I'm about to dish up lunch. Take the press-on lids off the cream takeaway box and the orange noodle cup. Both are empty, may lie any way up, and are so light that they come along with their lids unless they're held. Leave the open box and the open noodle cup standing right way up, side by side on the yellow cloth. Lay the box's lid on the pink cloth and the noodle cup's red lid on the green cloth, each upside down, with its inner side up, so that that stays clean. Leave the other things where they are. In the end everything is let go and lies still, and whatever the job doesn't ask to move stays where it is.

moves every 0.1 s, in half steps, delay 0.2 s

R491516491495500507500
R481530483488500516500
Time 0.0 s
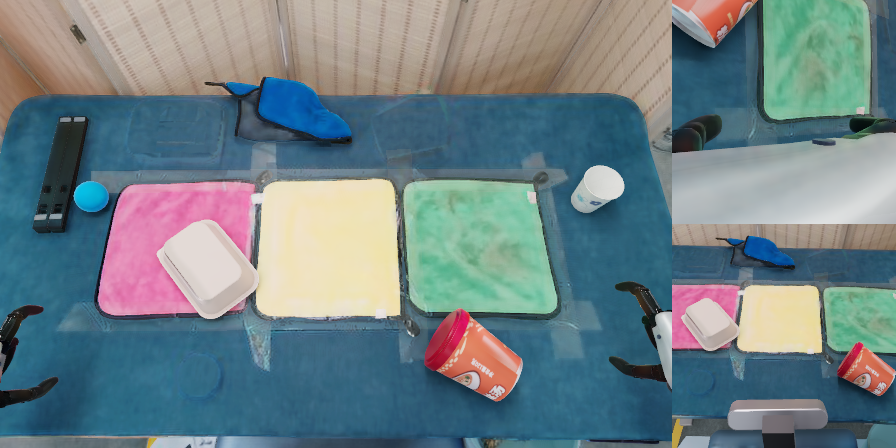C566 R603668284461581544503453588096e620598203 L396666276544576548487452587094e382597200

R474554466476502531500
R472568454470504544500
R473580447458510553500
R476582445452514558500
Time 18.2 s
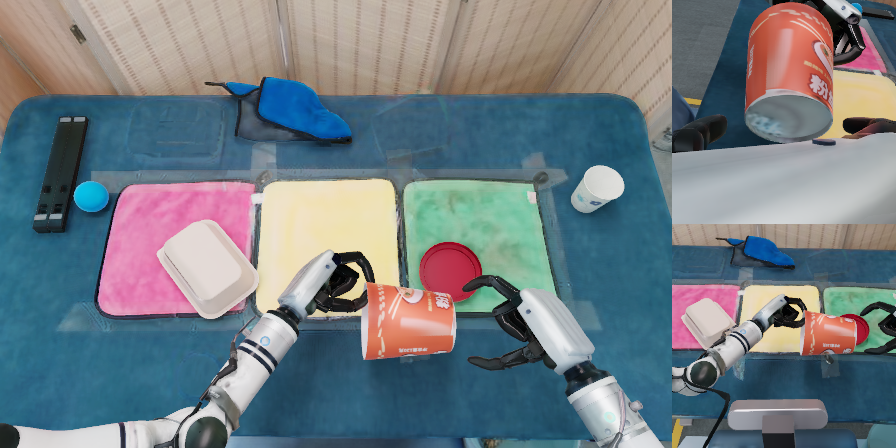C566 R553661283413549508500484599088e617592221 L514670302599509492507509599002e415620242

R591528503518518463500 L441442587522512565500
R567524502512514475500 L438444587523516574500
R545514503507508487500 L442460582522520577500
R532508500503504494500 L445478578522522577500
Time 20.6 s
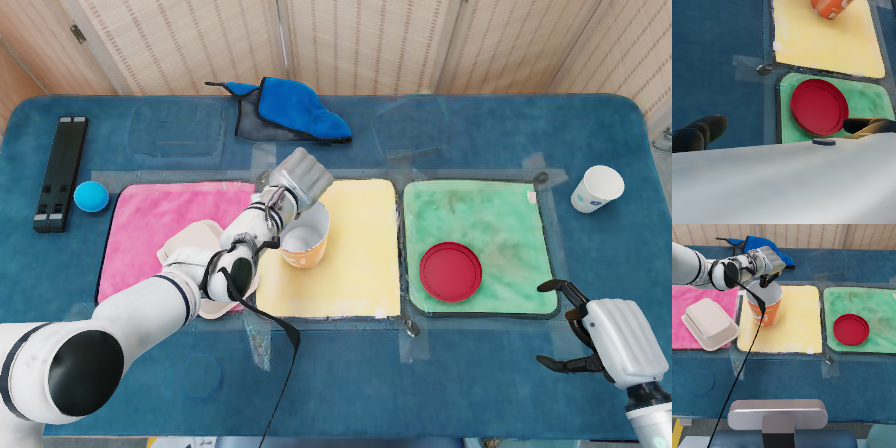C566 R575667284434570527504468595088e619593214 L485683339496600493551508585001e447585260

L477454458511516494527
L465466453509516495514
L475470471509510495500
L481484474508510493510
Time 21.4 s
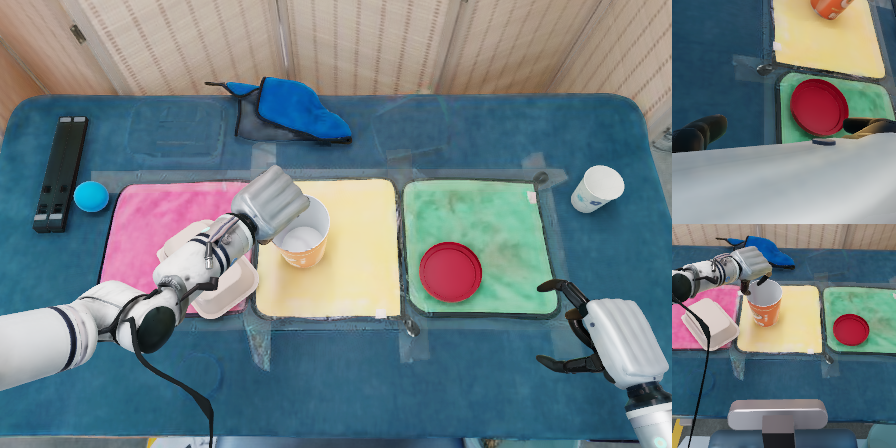C566 R575667284434570527504468595088e619593214 L477672325502600502564497577033e426577255

L491498489504504498500
L496498493
L495504496502504499500
L498508496
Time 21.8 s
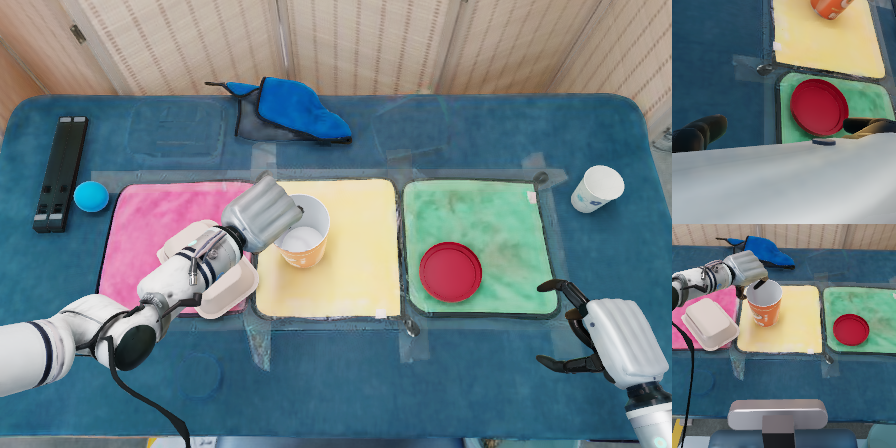C566 R575667284434570527504468595088e619593214 L475673322503600504566495575033e421579254

L495512496504504498500
L500510496
L497506499
hold
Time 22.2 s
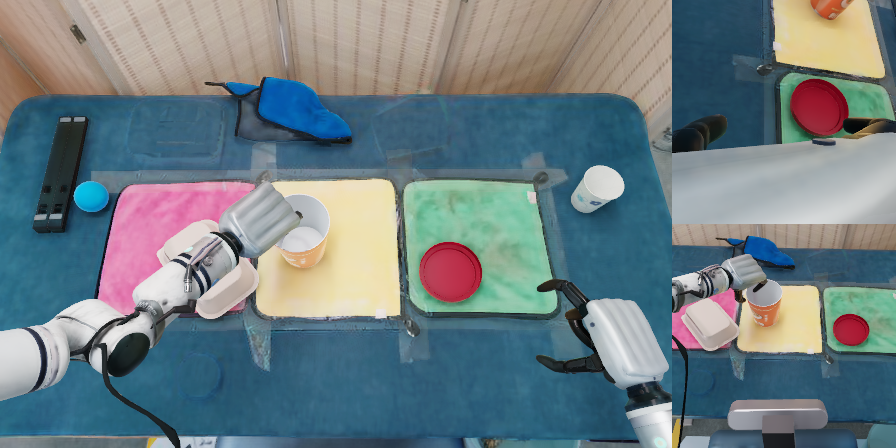C566 R575667284434570527504468595088e619593214 L474675321505600505568493573033e419581253

hold
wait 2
L502516504
L502534504
L503544501
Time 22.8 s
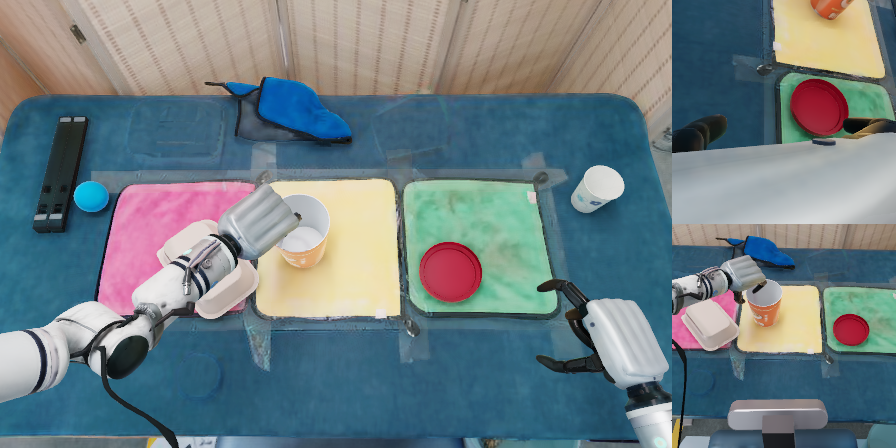C566 R575667284434570527504468595088e619593214 L474676322505600506568493573033e419583254

L503544501
L503534501
L502526499
L500520500
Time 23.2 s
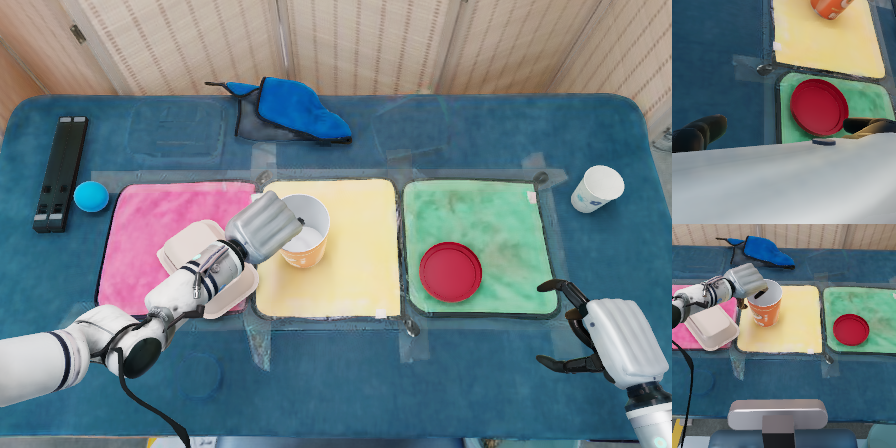C566 R575667284434570527504468595088e619593214 L475684322505600505568493573033e420590254

L499520498
L497512499499500503464
L498504501499500503464
L500500500500500500491
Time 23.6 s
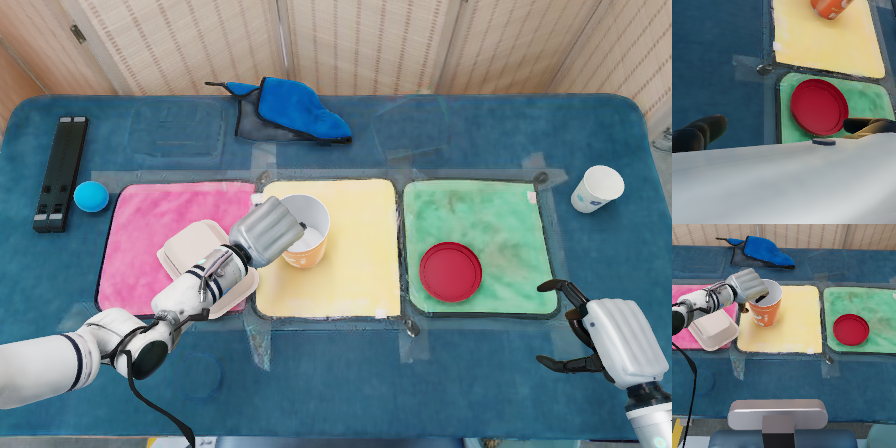C566 R575667284434570527504468595088e619593214 L475687322504600505568493573012e420593255

hold
hold
hold
L501484502
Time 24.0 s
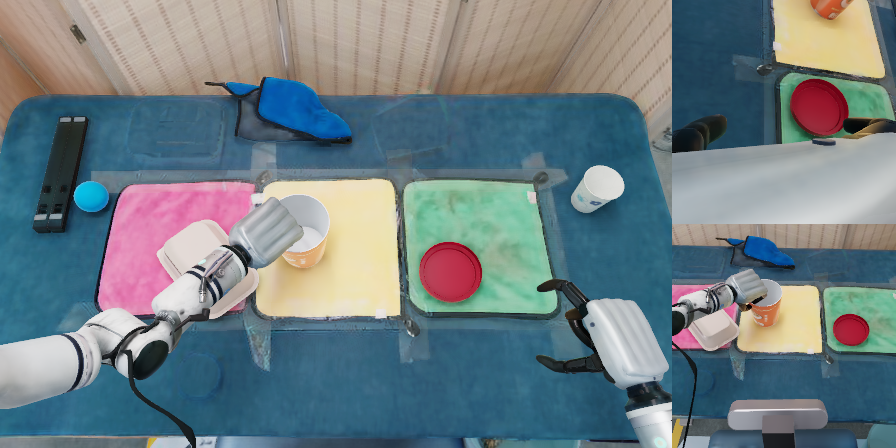C566 R575667284434570527504468595088e619593214 L475688322504600505568493573002e420592255

L501468502
L492452498
L484448491
L482466492
L486484496
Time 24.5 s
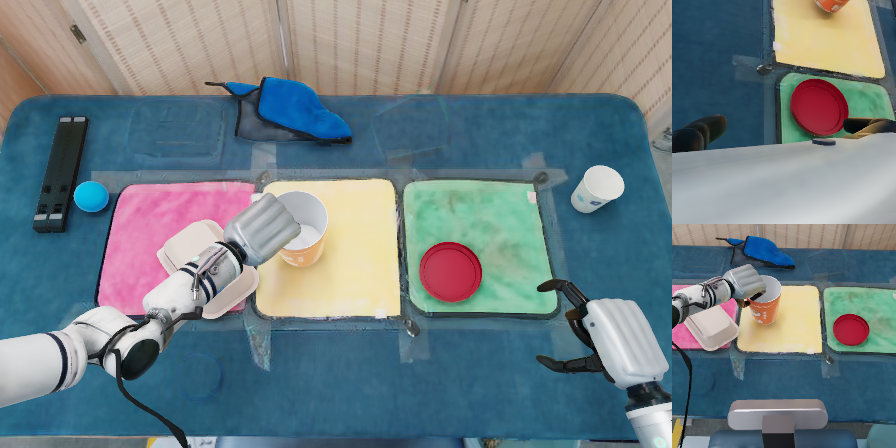C566 R575667284434570527504468595088e619593214 L473680320504600504568494573002e419587254

L489494492
L487494493
L487496493
L492498498
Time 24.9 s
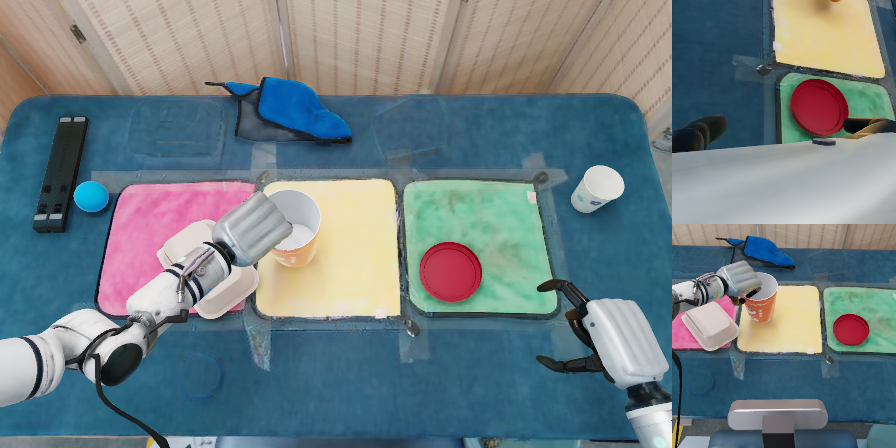C566 R575667284434570527504468595088e619593214 L471678319504600505568493573002e416583252

hold
hold
hold
L498514501
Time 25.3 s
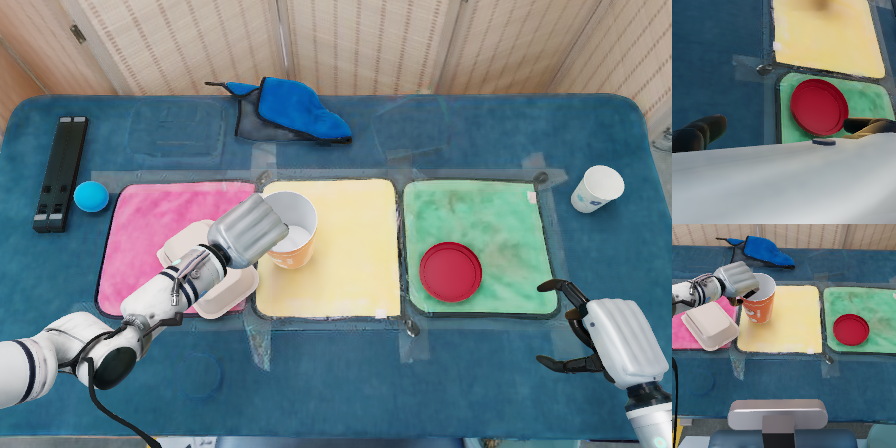C566 R575667284434570527504468595088e619593214 L470678319504600505568493573002e416584252

L498526501
L501522497
L502518499
L501518502
L499520498
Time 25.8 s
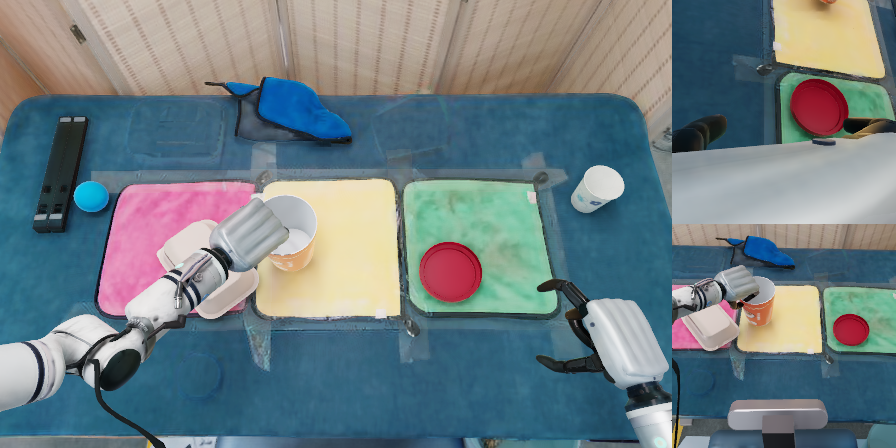C566 R575667284434570527504468595088e619593214 L470682319504600505568493573002e416587252

L499516498
L500514500
L500514500
L500510500
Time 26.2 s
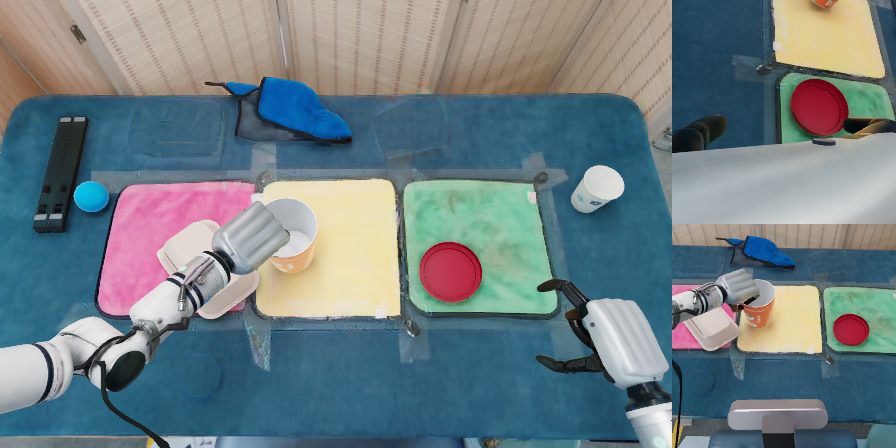C566 R575667284434570527504468595088e619593214 L470685319504600505568493573002e416590253

L500508500
L500508500
L500506500500500500538
L500504500500500500538
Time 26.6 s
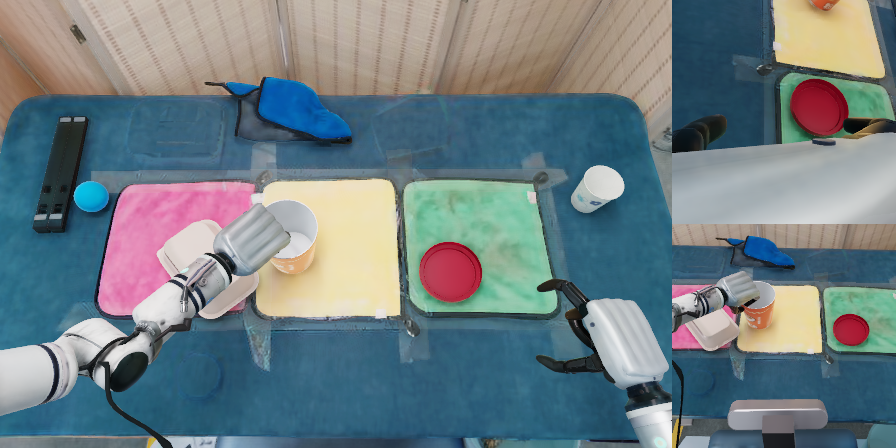C566 R575667284434570527504468595088e619593214 L470687319504600505568493573002e416591253

L500502500500502500521
L501502497500502500505
hold
hold
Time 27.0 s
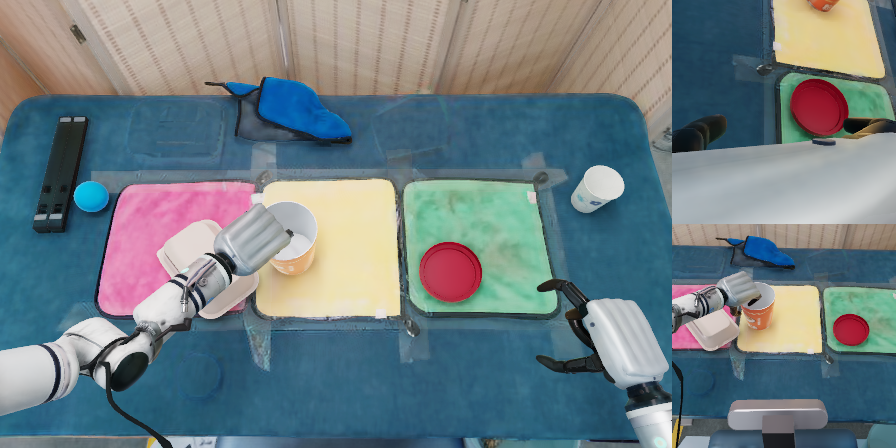C566 R575667284434570527504468595088e619593214 L470687319504600506569493572031e416592253

hold
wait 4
L499480498
L498460496
L496434502501500502510
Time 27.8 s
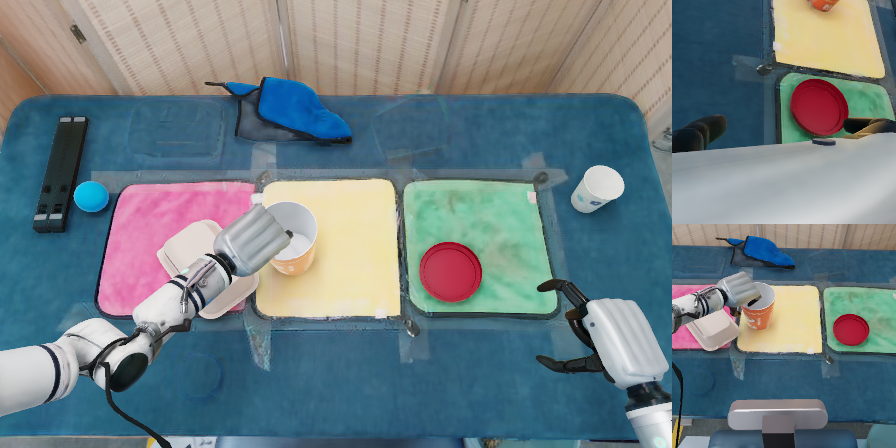C566 R575667284434570527504468595088e619593214 L470686318504600505569494572031e416589252

L496420500502500504510
L468414495504502516538
L441414484504504528535
L425484480504504532536
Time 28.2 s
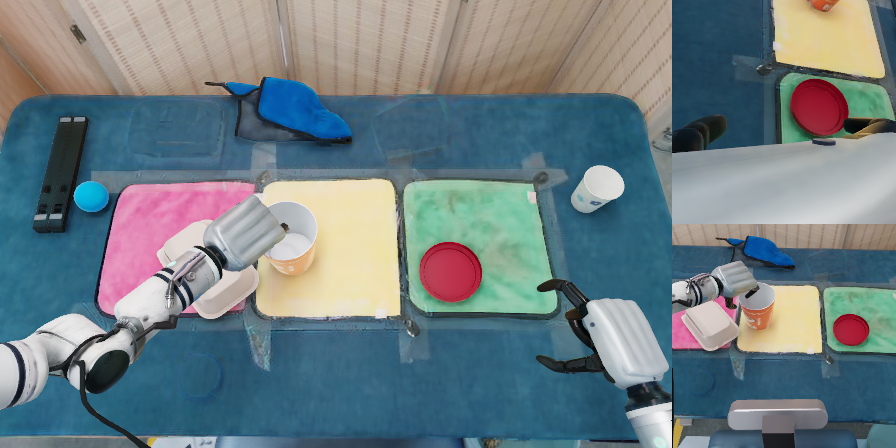C566 R575667284434570527504468595088e619593214 L467672317499600506570496571054e415578251

L422552479506506531524
L442590473498504522512
L462584485499502514505
L481560495501502511500
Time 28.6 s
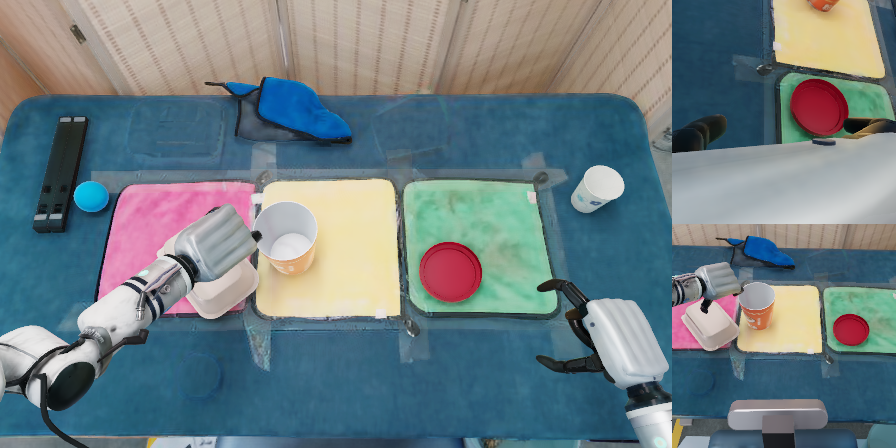C566 R575667284434570527504468595088e619593214 L452677312478597508572510569087e414573249

L486546496501502506500
L492528502
L493524499500500504500
L498512501
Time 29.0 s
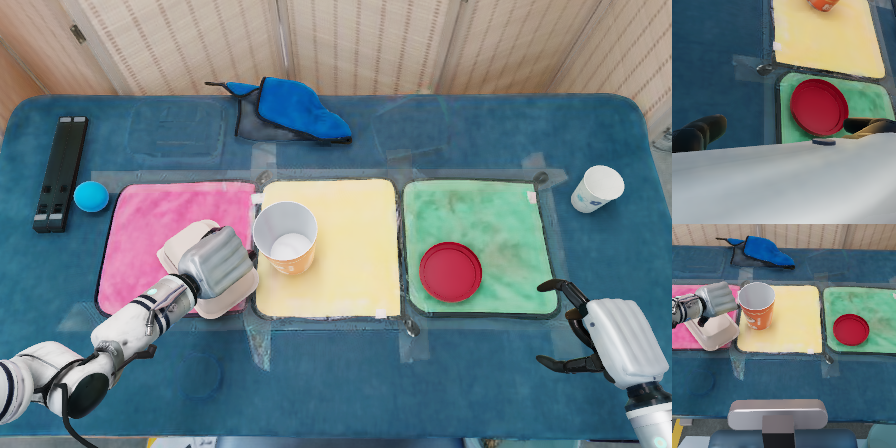C566 R575667284434570527504468595089e619593214 L449688311474596509573513567087e415581251

hold
L501496506
L500496504
hold
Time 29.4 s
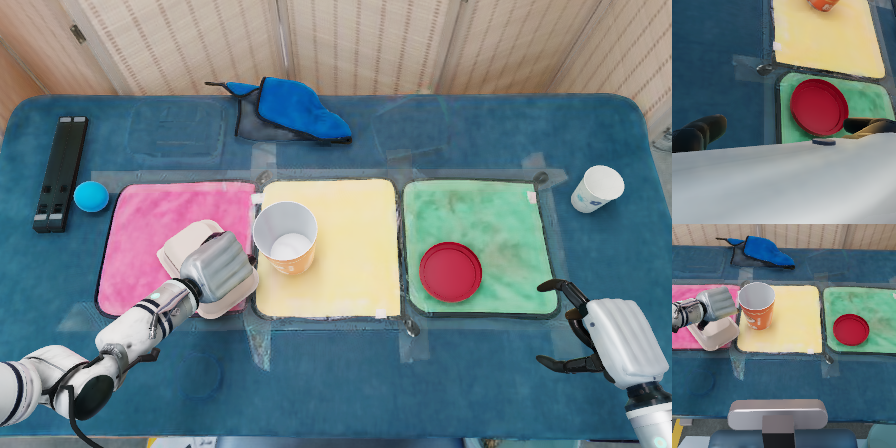C566 R575667284434570527504468595089e619593214 L449689311472596509572515567087e415583252

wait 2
L498510501
L498520501
L498526496
L498526496
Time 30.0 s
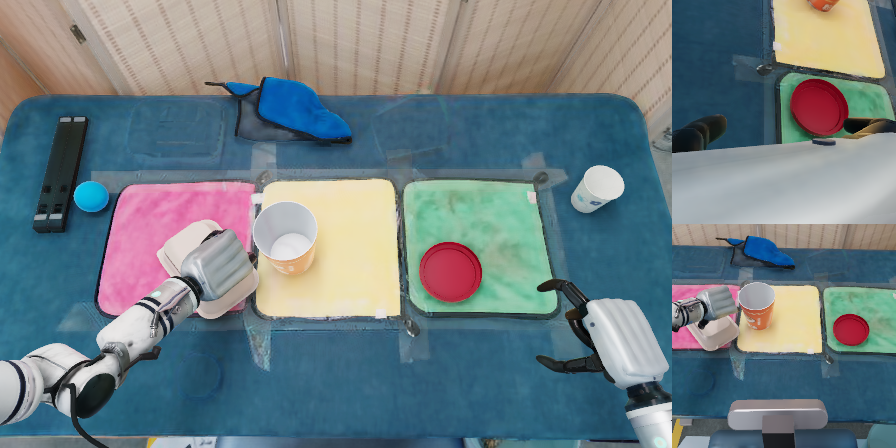C566 R575667284434570527504468595089e619593214 L449691312472595510572514567087e416584252

L499522498
L499520498
L501518497
L498518496
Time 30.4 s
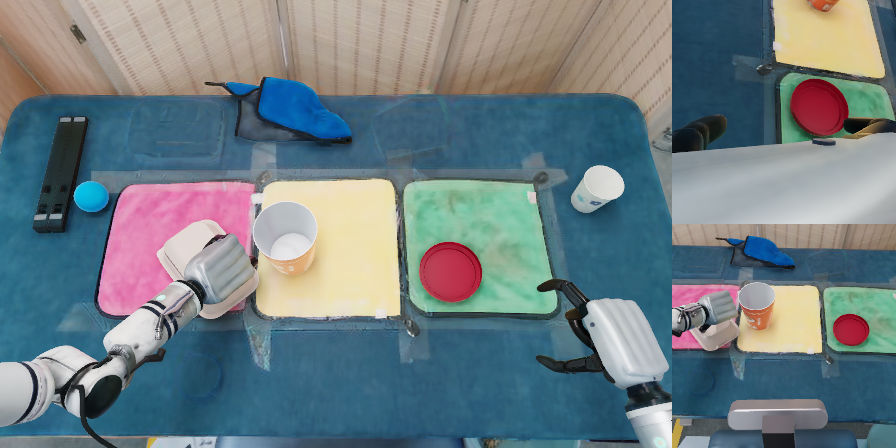C566 R575667284434570527504468595089e619593214 L449695312472595510572514567088e416588253

L494512494
L491506491
L492502490
L492502490
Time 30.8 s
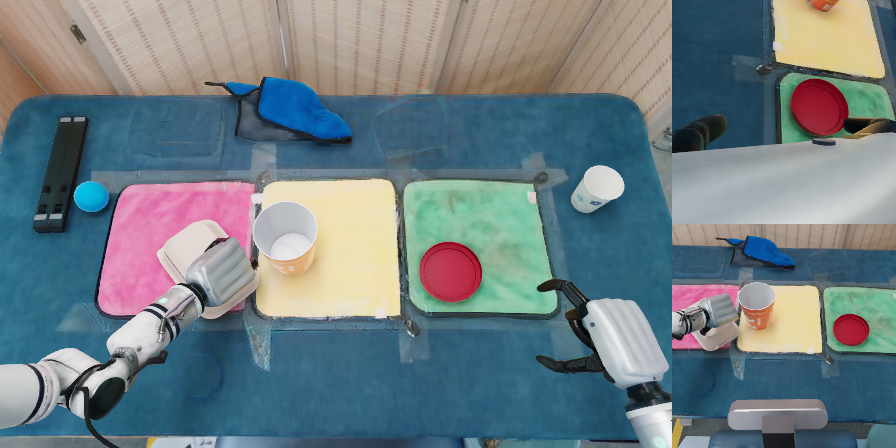C566 R575667284434570527504468595089e619593214 L448697311472595510573514567088e415590252

L493506495505504493500
L494508497509506488500
L494510497511506487500
L499510498513504486500
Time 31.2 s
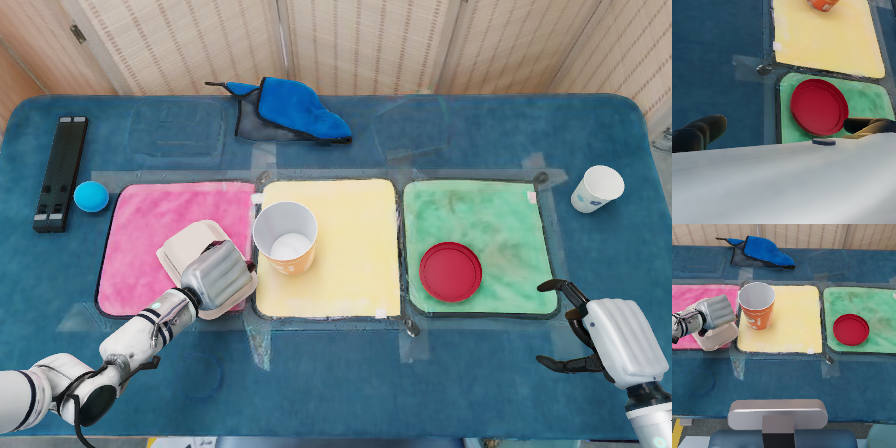C566 R575667284434570527504468595089e619593214 L447698310476596514574509566088e413593251

L499508498507502492460
L502504495501502497460
L502504495500500500460
L500504496500500500460
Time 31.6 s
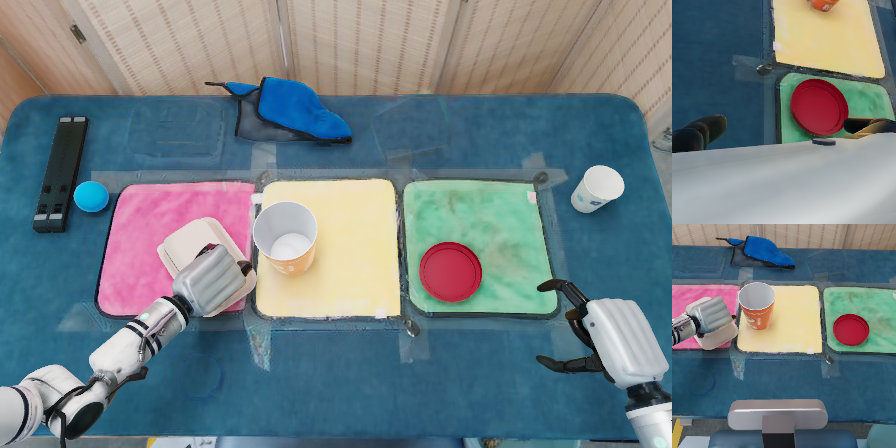C566 R575667284434570527504468595089e619593214 L447698311483596520576500565087e409598248

L500504496497500499460
L500486496
L500466496
L500444504
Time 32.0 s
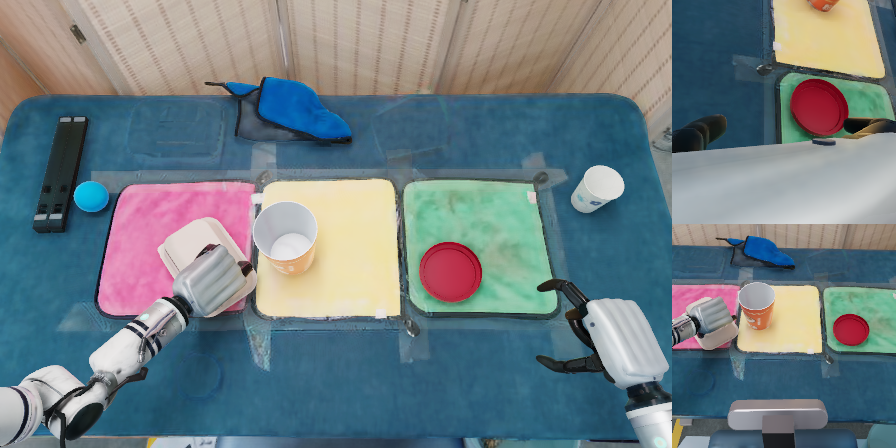C566 R575667284434570527504468595089e619593214 L447698309483597518576501565087e409596248

L499434507
L501458506
L501484506
hold
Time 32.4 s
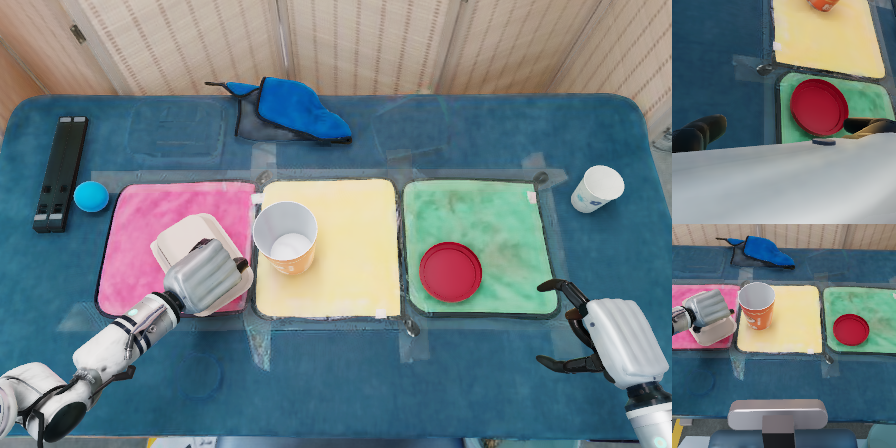C566 R575667284434570527504468595089e619593214 L447688310482597519576501565087e408588248

L502496504
L501496502
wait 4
R478508501498494496500 L505500484500504500490
R455518505494488494500 L509500467500506500490
R415530508490478494500 L512498439500514500490
R390536513488472491500 L514494422500522500490
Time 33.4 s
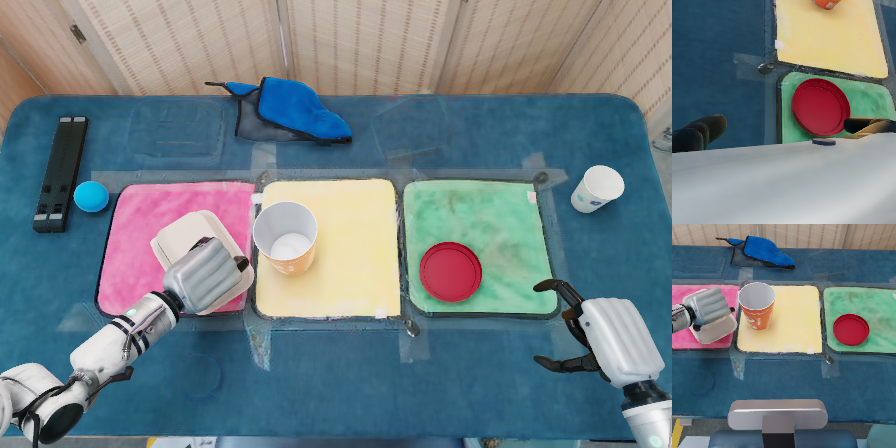C566 R571669284435573523500469595089e618594217 L448687307483597520578501563087e407587247

R367542516487466489500 L516504413500530500490
R357544517487462489500 L519512414503534501490
R351546516485458490500 L512532443500524500490
R353548515487458489500 L506546474499512498490
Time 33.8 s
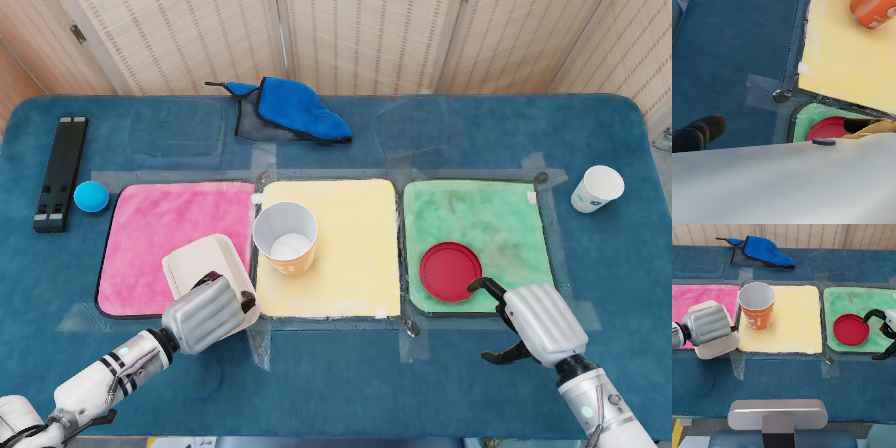C566 R548678287440580502476479595089e611597230 L452687291487596524589500546087e404588244

R356550513489458488500 L498542492
R353552510490458490500 L500538491
R356554509490456490500 L498520496
R356558504490454490500 L498508496
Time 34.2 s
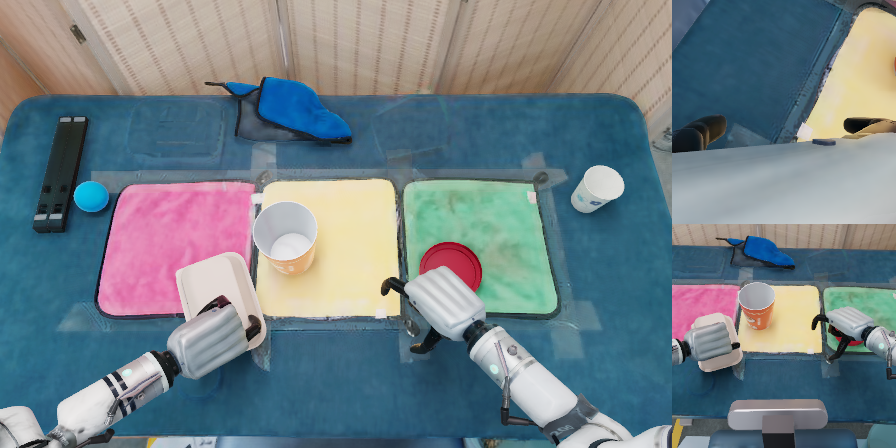C566 R520688291449584479448490585089e597601246 L453695288489596525591500541087e404594244

R374560499494458489500
R390560495497462490500 L499502498
R422554486499474494500 L499502498
R444546485502482495500 L499504498
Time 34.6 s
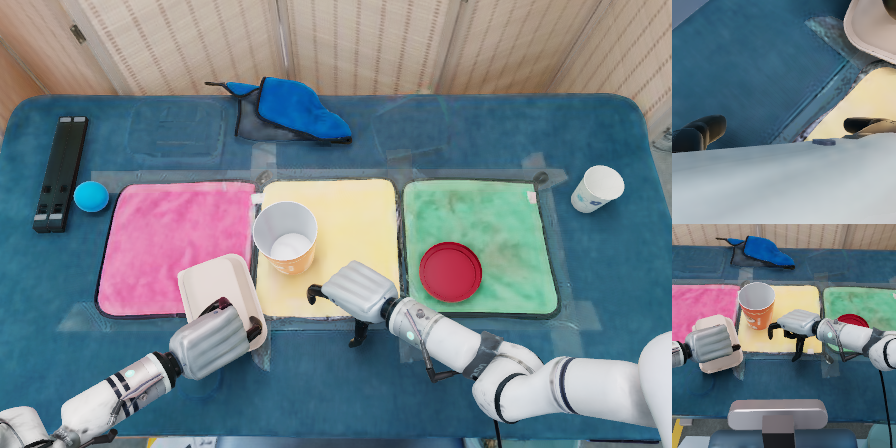C566 R494700291462584460427499568089e578607256 L453696288489596525591500541087e404595244

R462536485499492498500 L499502498
R471530489
R484516491
R493504495
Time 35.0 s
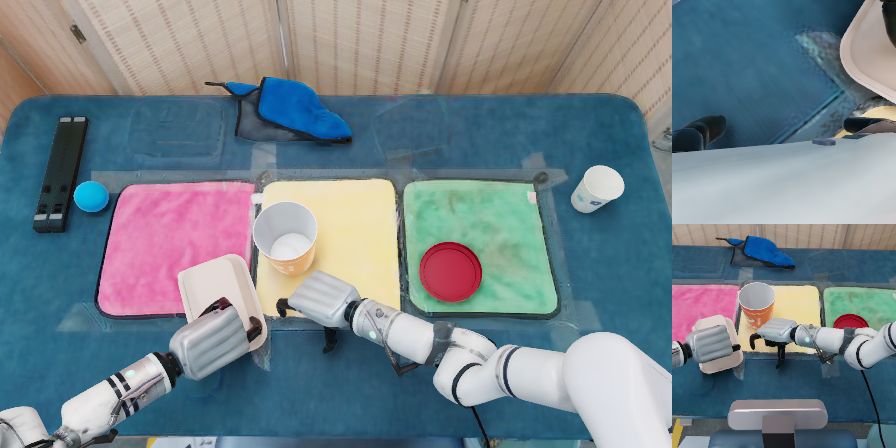C566 R485708289467585458421500562089e568613257 L453696288489596525591500541087e404595244

hold
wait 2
R493500499
R489500497
R491500496
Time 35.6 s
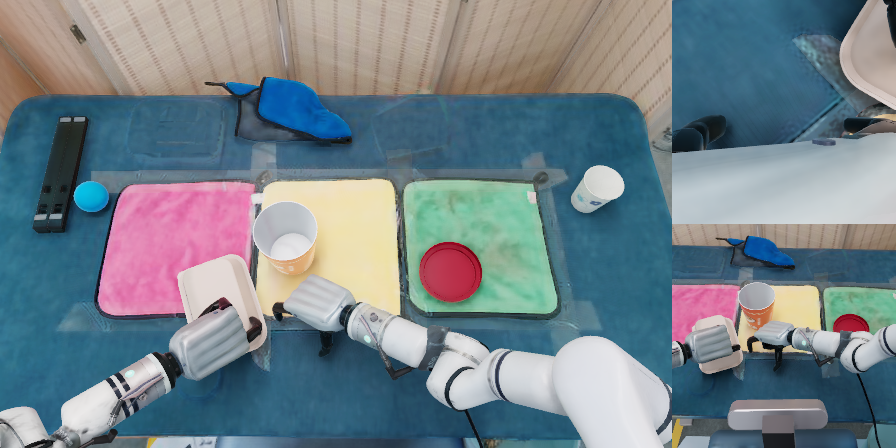C566 R484708288467585459422500562089e567615256 L452696288489596525591500541087e404595244

R491500496
R488500495
R490500494
R493502495
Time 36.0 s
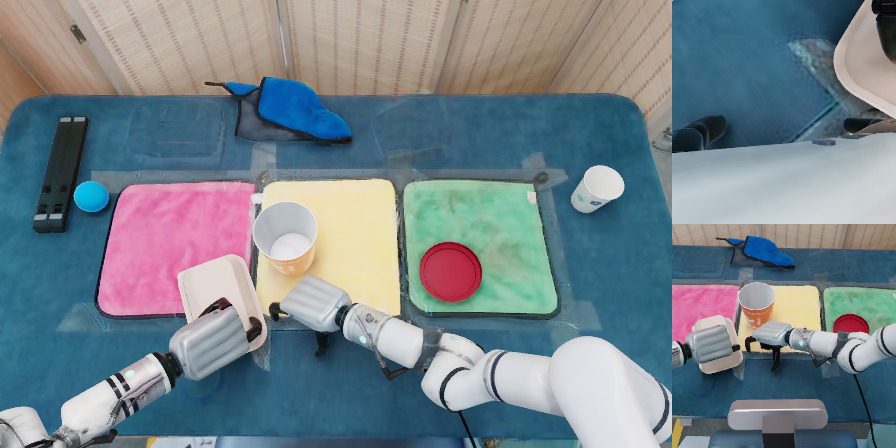C566 R482708288467585459422500562089e566615256 L452696288489596525591500541087e404595244

R494502497
R494500497
R494500497
R493500495
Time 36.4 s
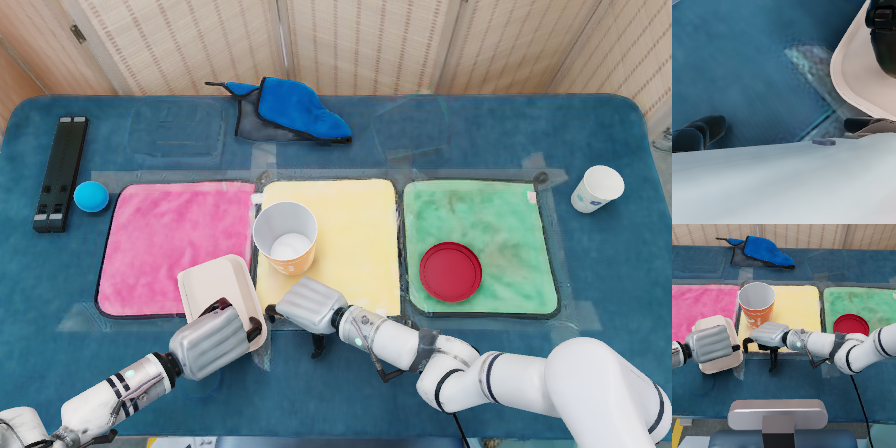C566 R481708288467585459422500562089e566616256 L452696288489596525591500541087e404595244

R493500495
R493500495
R493500495
R493500495
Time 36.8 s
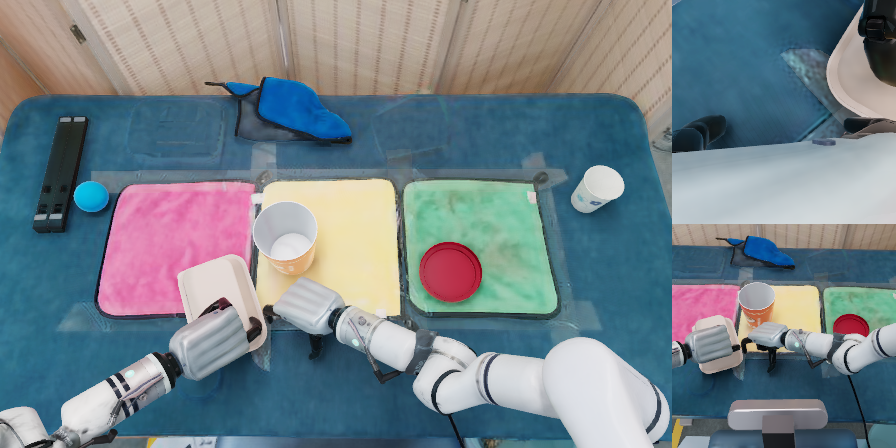C566 R480708287467585459422500562089e565616256 L452696288489596525591500541087e404595244

R493500495
R493500495
R491500496
R490498494
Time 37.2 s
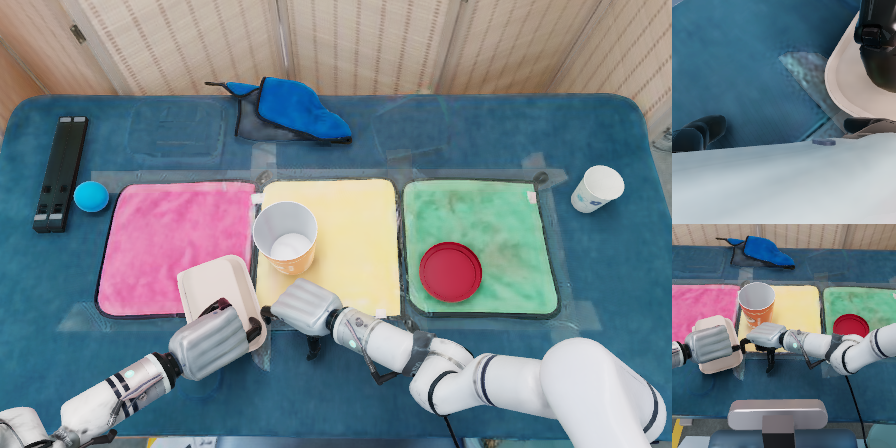C566 R479708287467585459422500562089e565616256 L452696287489596524591500541087e404595244

R500500500
hold
R501500502
R500500500
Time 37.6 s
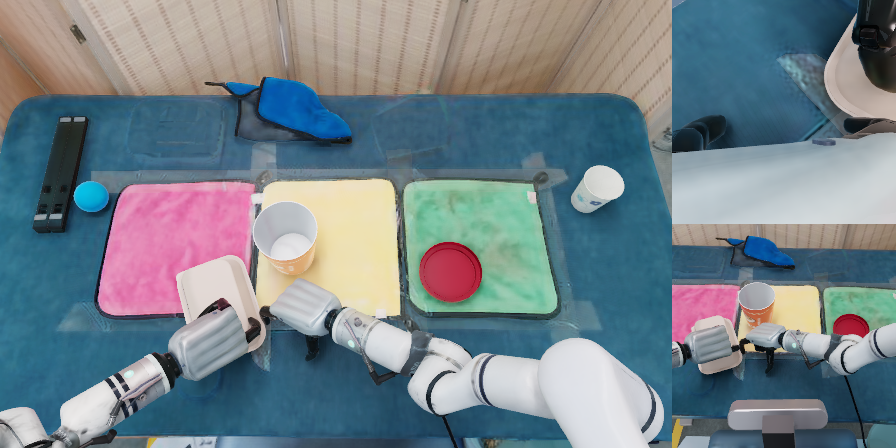C566 R479708287467585458422500562089e564616256 L452696287489596524591500542087e404595244

hold
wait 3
R496500497
L499496498503500496490
L496492497504500491490
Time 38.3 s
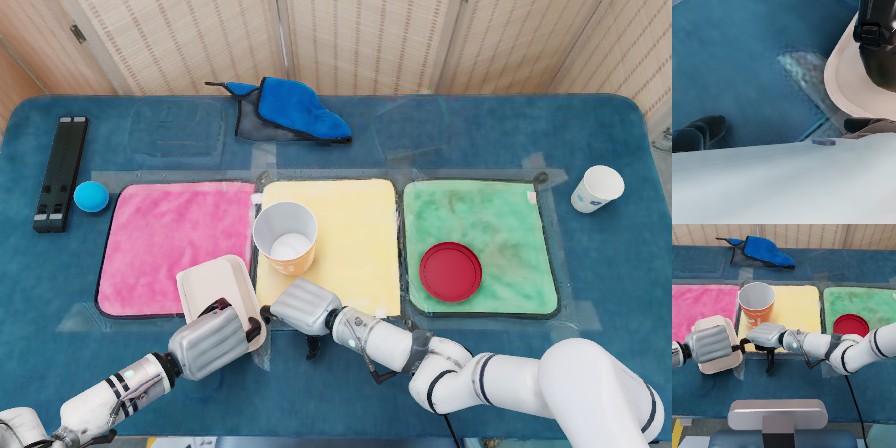C566 R479708287467585459422500562089e564616256 L452696287489596524591500542087e403596243

L492488498506500483490
L489484497509500479460
L485484494510500476460
R500500500 L500500500500500500461
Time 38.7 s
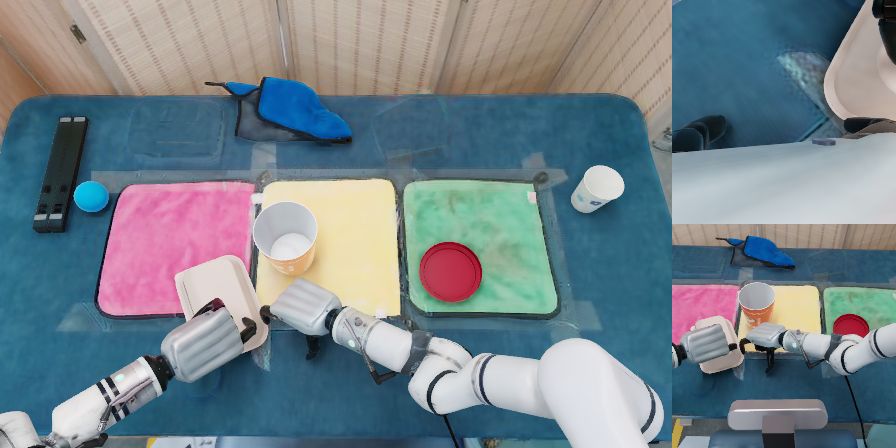C566 R478708286467585458421500562089e564616256 L452693287501596529591487540042e402598242

L500500500500500500470
L496496502
L484504500
L492506498
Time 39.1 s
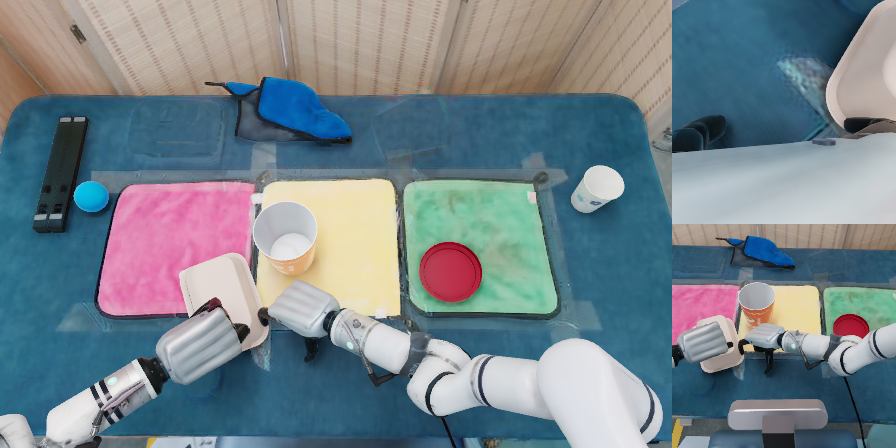C566 R478708286467585458421500562089e564616256 L453691287506595531590481540000e401601240

L490506499
L490506499
R505498504 L491510500497500506540
R508496507 L491510505495500512540
R512496509 L495506507495502512540
R514496508 L496506509495502512530
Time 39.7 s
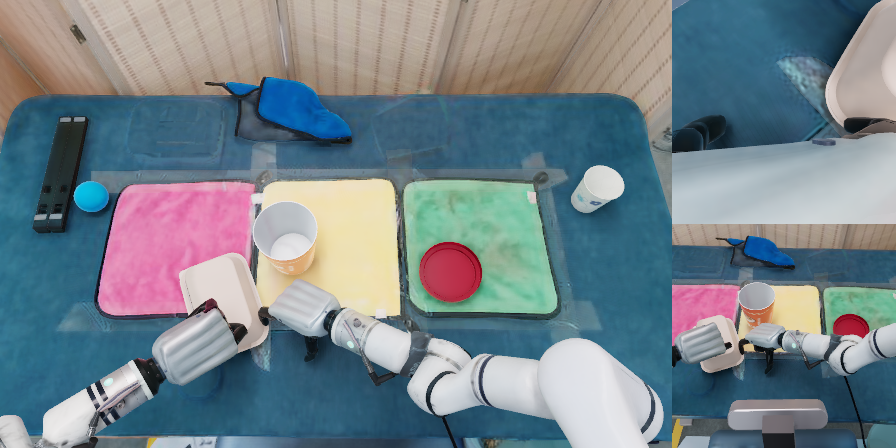C566 R479708287467585458422500562089e565616256 L452693287503596529591485540031e401600240

R514496508 L497508506495502512519
R514496508 L497508506495502512508
R514496508 L495508507495502512500
R514496508 L496508509495502512500
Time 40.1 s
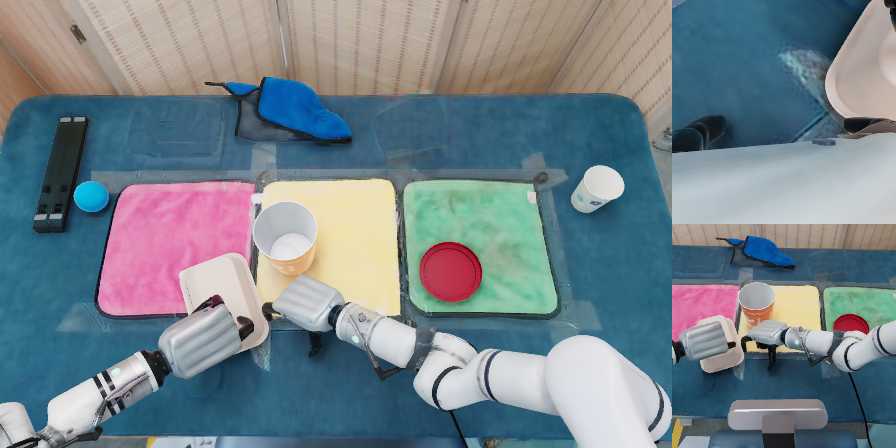C566 R481707288467585458421500562089e566615257 L452694288496597526592493538057e403596243

R512498509 L497508506495502512500
R512498509 L497506504498500508500
R515496510 L496504502
R515496510 L496504502
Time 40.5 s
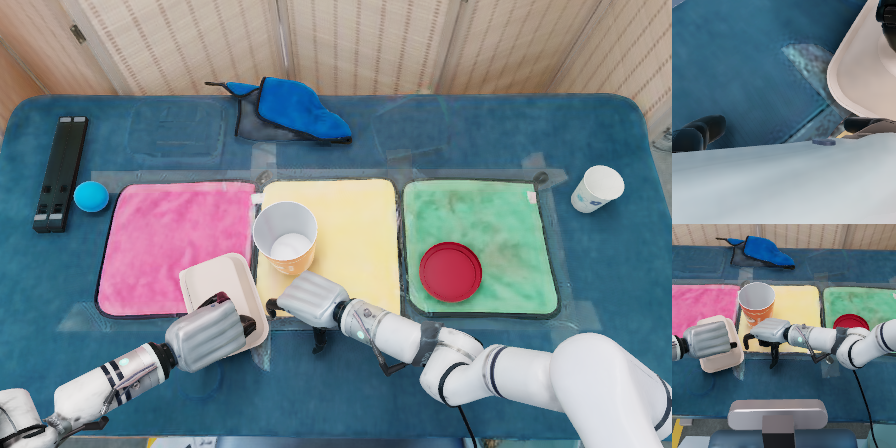C566 R482706290467584458422500562089e567613257 L452695290490597523593501537057e405594245

R508498507 L498506501
R504500503 L498506501
L496508502
L495508503
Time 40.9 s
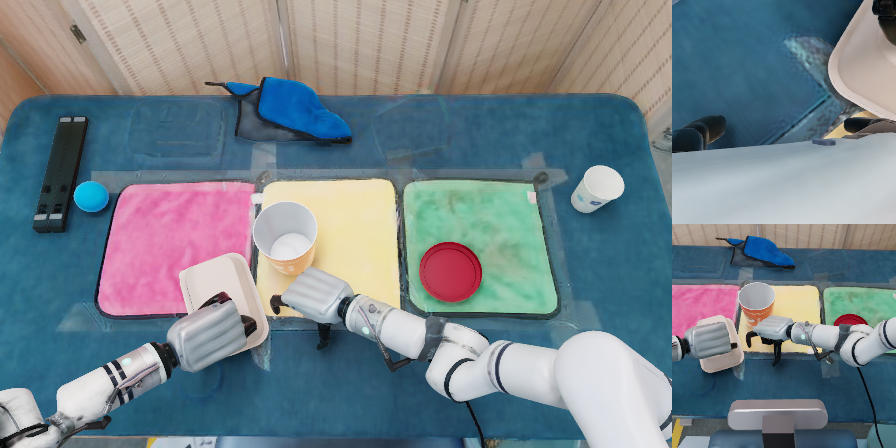C566 R484705291467585458422500562089e567612257 L452696290490597523593501537057e405594245

L496508500
L497506499
L497508499
L496508500
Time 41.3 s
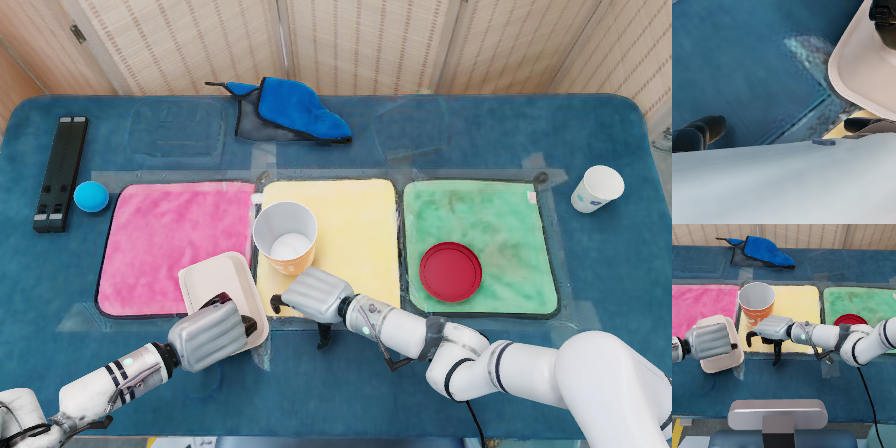C566 R484705291467585458422500562089e567612257 L452697290490597524593501537057e405595245

L500500500
L500500500500500500500
hold
hold
